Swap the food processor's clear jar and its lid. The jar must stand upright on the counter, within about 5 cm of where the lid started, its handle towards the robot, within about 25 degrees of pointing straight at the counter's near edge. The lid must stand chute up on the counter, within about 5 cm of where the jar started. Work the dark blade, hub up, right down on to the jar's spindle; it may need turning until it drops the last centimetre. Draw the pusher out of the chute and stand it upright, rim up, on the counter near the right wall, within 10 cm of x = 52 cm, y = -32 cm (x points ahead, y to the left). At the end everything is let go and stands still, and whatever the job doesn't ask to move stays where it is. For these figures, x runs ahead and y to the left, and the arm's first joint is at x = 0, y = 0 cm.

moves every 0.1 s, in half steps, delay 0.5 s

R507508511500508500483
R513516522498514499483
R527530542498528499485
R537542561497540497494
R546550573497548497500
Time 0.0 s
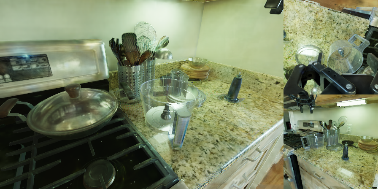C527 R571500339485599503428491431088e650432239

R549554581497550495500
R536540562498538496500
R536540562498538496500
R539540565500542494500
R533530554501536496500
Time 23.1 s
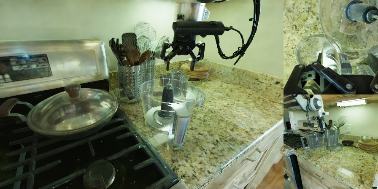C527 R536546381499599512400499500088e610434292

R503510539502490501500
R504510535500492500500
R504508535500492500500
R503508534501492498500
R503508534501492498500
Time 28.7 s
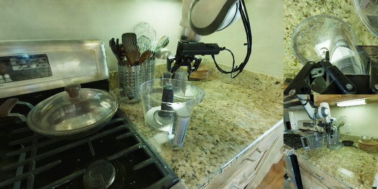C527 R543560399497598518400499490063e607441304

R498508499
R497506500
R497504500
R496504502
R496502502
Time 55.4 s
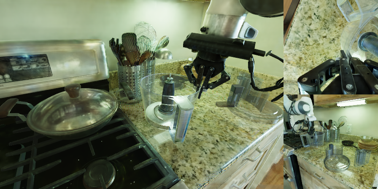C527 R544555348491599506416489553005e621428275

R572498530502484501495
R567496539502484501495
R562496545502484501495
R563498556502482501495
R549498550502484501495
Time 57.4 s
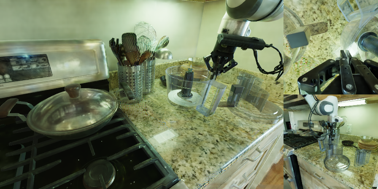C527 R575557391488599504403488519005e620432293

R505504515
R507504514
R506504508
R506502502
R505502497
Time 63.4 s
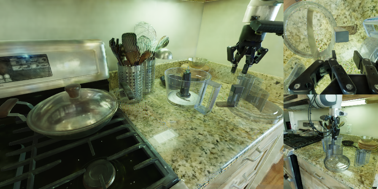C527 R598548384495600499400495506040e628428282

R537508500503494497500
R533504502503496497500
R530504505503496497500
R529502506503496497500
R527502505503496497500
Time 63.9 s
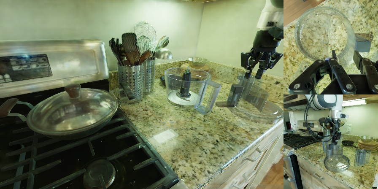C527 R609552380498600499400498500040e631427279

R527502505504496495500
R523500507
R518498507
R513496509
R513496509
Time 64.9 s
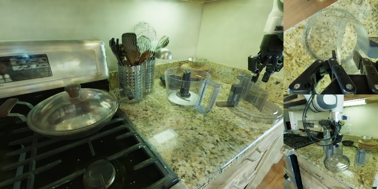C527 R616555378500600500400500497040e632427278

hold
hold
hold
hold
R500520500
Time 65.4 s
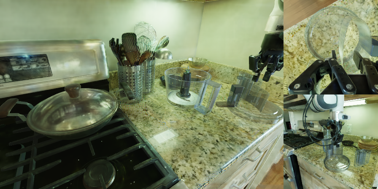C527 R617554379500600500400500496040e632427278

R498538499499504502500
R498558499
R497572500499506502500
R496566502499506502500
R495554503499506502500
R493534505497506503500
R492518506497506503500
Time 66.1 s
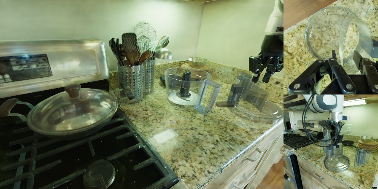C527 R617556379500600501400500496040e632427279

R492510506497506503460
R491506508499506504460
R491506508499506504463
R491506508499504504472
R494506508499504502481
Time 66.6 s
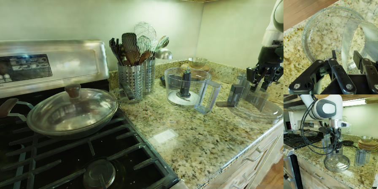C527 R618565378501600501400501496040e630428284

R495504506499502502490
R495492506
R496480505
R497456503
R497432503
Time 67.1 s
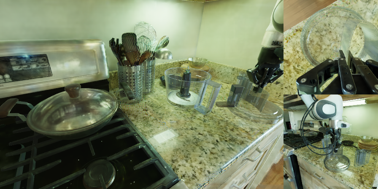C527 R617565378500600501400500498007e630429284

R497436497
R498446493
R500464487
R502476486
R503482487
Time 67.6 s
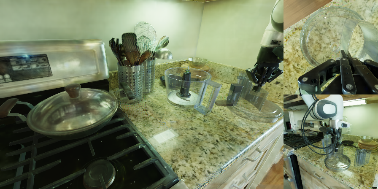C527 R617564379499600501400499499004e630429284

R503484490
R502486494
R503490497
R503496500
hold
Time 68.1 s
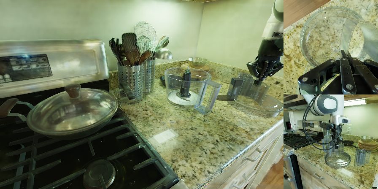C527 R616559380499600501400499499004e631428281

hold
R500504500
R500504500
R500504500
R500504500
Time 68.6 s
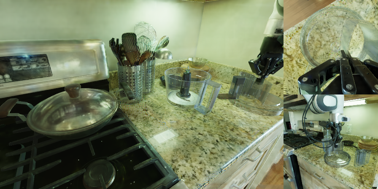C527 R617557379499600500400499499004e632427279

R500504500
R500504500
R500504500
R515502473
R528498448
R528496448
R529486432
R528480421
R531478408
R527478426
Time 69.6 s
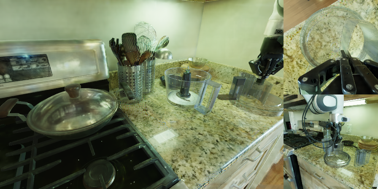C527 R617557377500600499400500499004e632427278

R501478425506504502497
R475478424504506501497
R458480417504510501497
R464482438503506500497
R453482444504508501497
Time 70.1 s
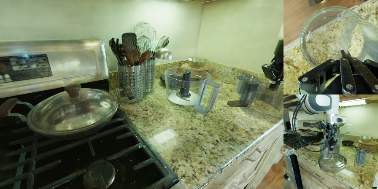C527 R623558364500600498400500499004e636426268

R441484452504508501497
R424486451503510503497
R434488460503508503497
R430488459502510504497
R425486455502510504497
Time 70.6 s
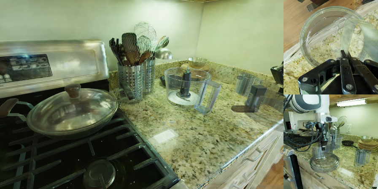C527 R618556353500600499400500503004e639427257

R417486450500512506497
R433488459500510506497
R431488457499510504497
R427488456499512504497
R415488451499512504497
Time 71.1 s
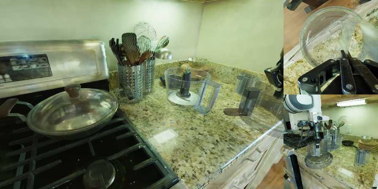C527 R607555346502600500400502507004e640427251

R432488460500510503497
R428488465500510503497
R422488468499512504497
R409486467499512504497
R424486475499510504497
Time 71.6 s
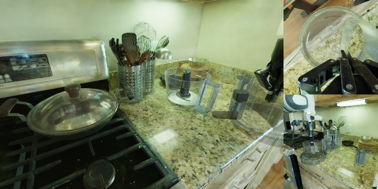C527 R593554339502600500401502513004e640428249

R416490484499510504497
R410494492496512505497
R396496496496514505497
R412500499495512503497
R407502507495512503497
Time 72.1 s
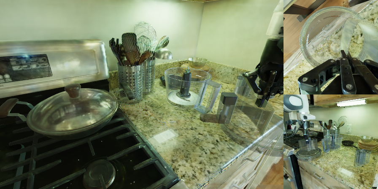C527 R581554332502600502402501518004e639428248

R404504518493512505497
R391504526495514506497
R411504524496512505497
R412508535496512505497
R412508548497510503497
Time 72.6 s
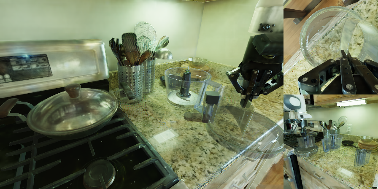C527 R567552330502600503403501524004e635427252

R406508561497512503497
R422508554499510502497
R424510561497510503497
R424510567499510502497
R418508575499510502497
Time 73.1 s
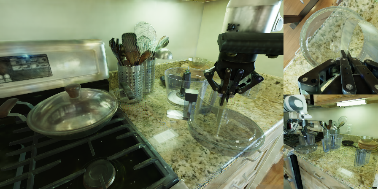C527 R553552332501600501405501531004e627426262

R432508561497508500497
R431514559496508502497
R431520562494510500497
R430520564496510502497
R439520556497508500497
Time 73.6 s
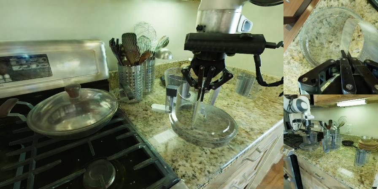C527 R541553341500600502407500537004e619428274

R451528545497506500497
R466534534
R474536525
R476532522
R477526520
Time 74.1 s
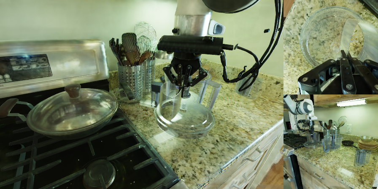C527 R530555351500600502409499542004e612432285

R476522519
R477520517
R479520516
R480520514
R481516513
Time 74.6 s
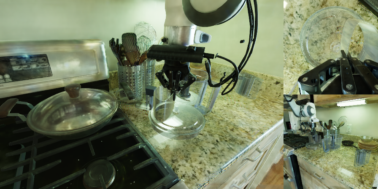C527 R526561355501600501410501544004e607436293

R482512511
R482508511500502506533
R484508510500502506533
R484508510499502504532
R485508508499500504523
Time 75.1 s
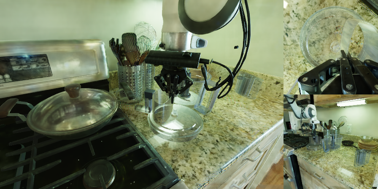C527 R525565356502600500410502544004e606437296

R486508507499500504514
R490508502500500503506
R494504500
hold
hold
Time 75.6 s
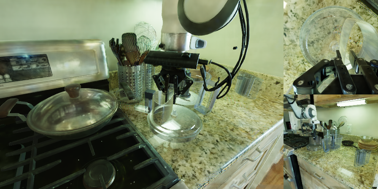C527 R525565357501600501410501544027e605438296

hold
hold
hold
R503498497
R503498497
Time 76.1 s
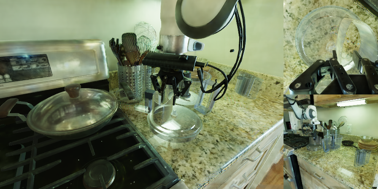C527 R523566358500600501410500545037e604439297

R503498497
hold
R503498497
R503498497
R503498497
R503498497
R503498497
R503498497
R504498498
R504498498
R504500498
R504500498
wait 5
R501482498
R504464498
R507432495
R514404493
R518382489
R520370483
R525370471498498499540
R528374461497498497540
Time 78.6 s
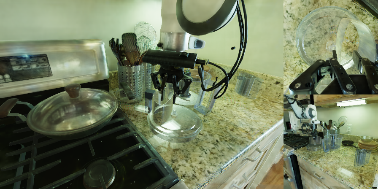C527 R523564358499600501411499545037e606437295

R532394451497496497540
R531412445498496499540
R525448458498496499531
R519476474500496497523
R513496488498498496515
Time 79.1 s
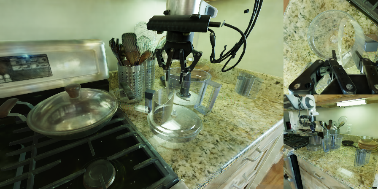C527 R526543355499600501411499546044e612431285

R507506495497498497506
R503508500
R500506500
R500504503
R499504504
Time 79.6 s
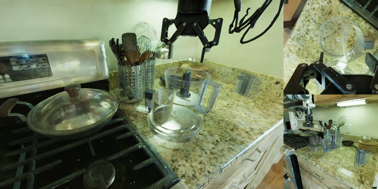C527 R530528348499600501411498546085e619428274

R496502505
R496502505
R496500505
R496498505
R495496503
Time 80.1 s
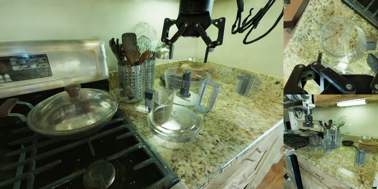C527 R531529347499600501411499545088e619428273

R496496502
hold
hold
hold
hold
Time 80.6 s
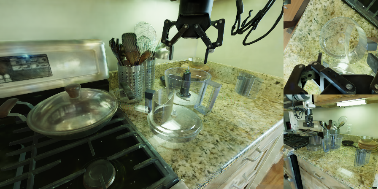C527 R531529347500600500411500545088e619428274

hold
hold
hold
hold
hold
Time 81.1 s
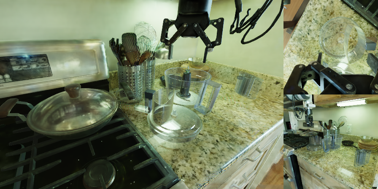C527 R530529347500600500411500545088e619428274

hold
hold
hold
hold
hold
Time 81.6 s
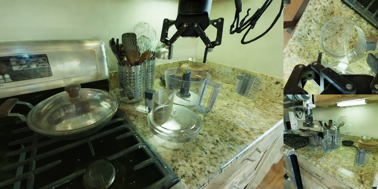C527 R530529347500600500411500545088e619428274

done
